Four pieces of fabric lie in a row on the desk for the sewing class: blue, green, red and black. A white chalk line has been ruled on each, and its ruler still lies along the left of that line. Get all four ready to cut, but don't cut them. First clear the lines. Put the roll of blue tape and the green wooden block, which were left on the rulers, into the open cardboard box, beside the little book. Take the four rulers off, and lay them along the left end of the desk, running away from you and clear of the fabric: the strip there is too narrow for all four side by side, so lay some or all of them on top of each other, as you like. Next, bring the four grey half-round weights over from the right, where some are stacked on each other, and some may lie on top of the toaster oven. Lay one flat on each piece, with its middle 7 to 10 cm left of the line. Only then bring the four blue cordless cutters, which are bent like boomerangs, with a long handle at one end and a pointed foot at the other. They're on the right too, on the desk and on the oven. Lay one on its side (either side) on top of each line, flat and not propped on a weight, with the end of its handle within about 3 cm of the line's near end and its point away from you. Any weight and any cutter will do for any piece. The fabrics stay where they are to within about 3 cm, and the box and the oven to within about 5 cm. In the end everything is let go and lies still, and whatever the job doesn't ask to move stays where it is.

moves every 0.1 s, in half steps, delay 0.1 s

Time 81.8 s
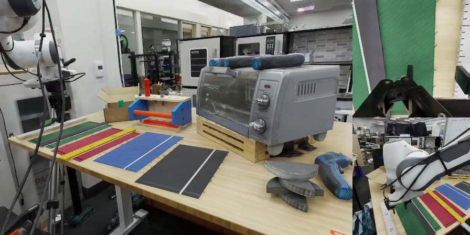C516 R372567489503600500418502557058e402463379

R563498431502494505500
R561500435502492505500
R559500439502492505500
R558500440502492505500
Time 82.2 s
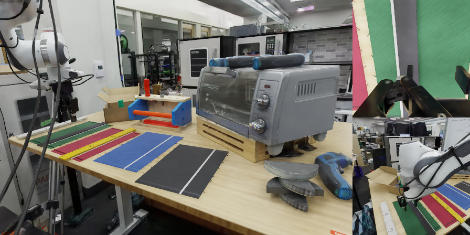C516 R384568479503600499418503558058e407453373

R558498445503492506500
R556498448503492506500
R556496450503492506500
R555496452505492507500
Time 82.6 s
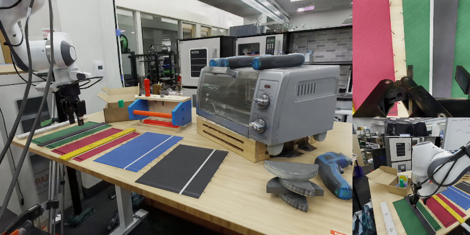C516 R395569469503600498419504558058e411445368

R555496455505492507500
R555496455506492505500
R556496457504492505500
R555494459504492505500
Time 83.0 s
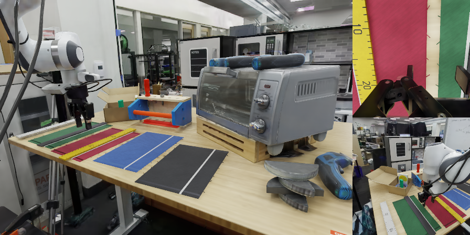C516 R406570460502600497419503558058e415440362

R554494461506492505500
R555494463506492505500
R534494479506492505500
R531492484506492505500
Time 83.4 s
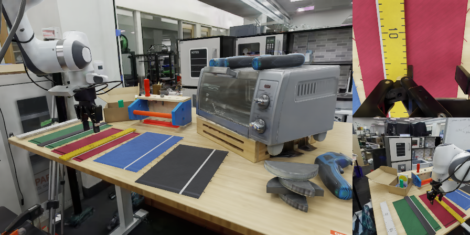C516 R416571452502600497419504558058e417436358

R525492491506490505500
R526494493507490504500
R516492504507492504500
R514492507507492504500
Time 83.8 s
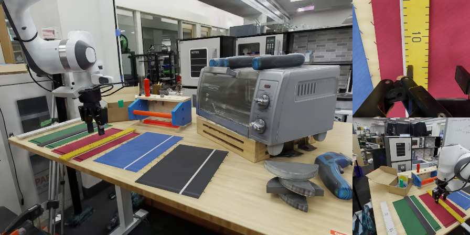C516 R423572445502600497419503558058e419434354

R510492512507492504500
R511492513507490504500
R510492515507490504500
R510492516507492504500
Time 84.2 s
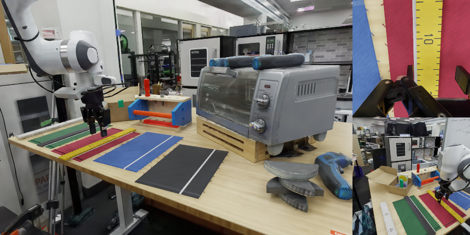C516 R426572442502600497419503558058e420433352

R509492518505492503500
R509492518505492503500
R508492520507492504500
R503492524507490504500
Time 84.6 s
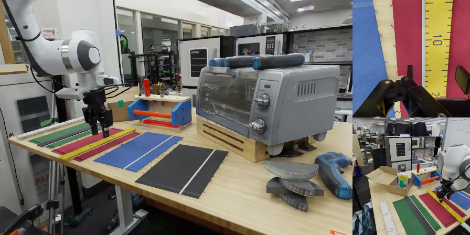C516 R428572440502600497419503559058e420432351

R499490527507490504500
R496490529505490503500
R492490532505492503500
R492490532505492503500
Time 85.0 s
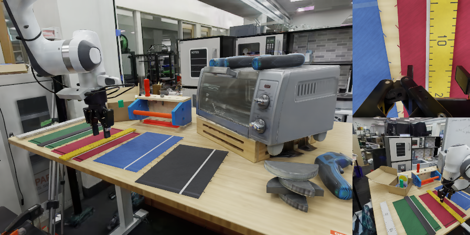C516 R429572439502600497419503558058e421432351

R492492532505492503500
R493492530505494503500
R493494526504496502500
R494498520
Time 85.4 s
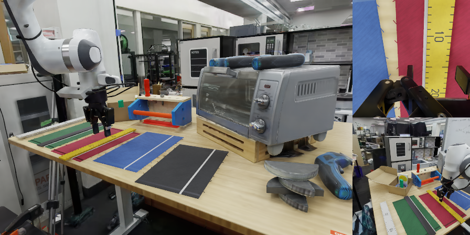C516 R429571441501600499417501556058e421432351

R496504512
R500508504
R502510501
R502508501
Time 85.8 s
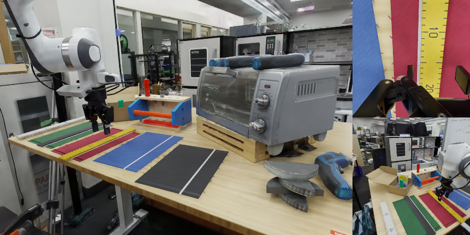C516 R428570443501600500417500555058e421432351

R502506501
hold
hold
hold
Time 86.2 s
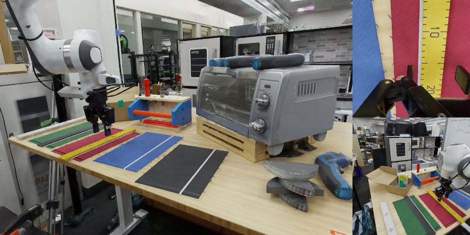C516 R428571443500600500417500556058e421432352

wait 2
R498510499
R498520499
R498528499
R499530502
R500528504
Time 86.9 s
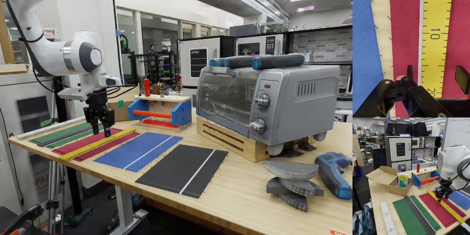C516 R428573443500600499417501556058e421433353

R500526504
R500524504
R502518505
R502514505
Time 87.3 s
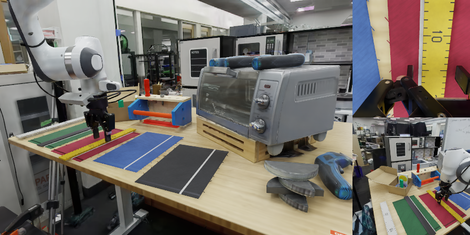C516 R428577443500600499417501556058e421435355

R502514505
R502510505
R502508505
R502504505
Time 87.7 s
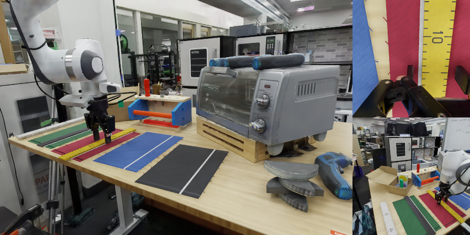C516 R428578443500600499417500556058e422435356

R502502505
R503502504
hold
hold
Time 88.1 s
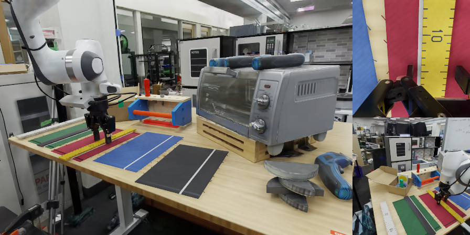C516 R428579444500600500417500556058e422436356

hold
hold
hold
R503500499500500500460
R501500498500500500460
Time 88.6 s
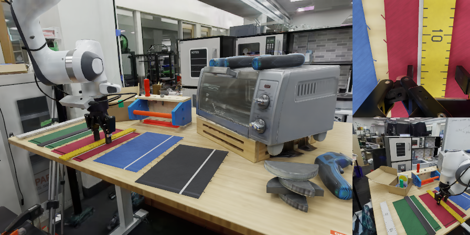C516 R428579444500600500417500555058e422436357

R501500498500500500460
R500502496500500500460
R502504492498500499464
R502504492498500499464
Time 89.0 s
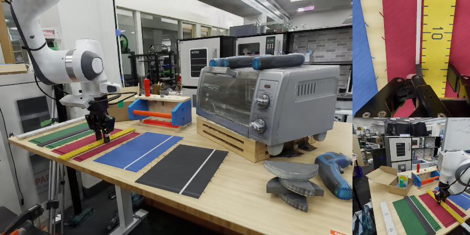C516 R428578445500600501417500555036e422436357

R502504492498500499464
R502504492
R502504492
R502504492
R502504492
R502504492
R502504492
R502504492
R502504492
R502504492
R502504492
R502504492
R502504492
R502504492
R502504492
R502504492
R502504492
R502504492
R502488492
R502472492
R497446494
R490418497
R469402511
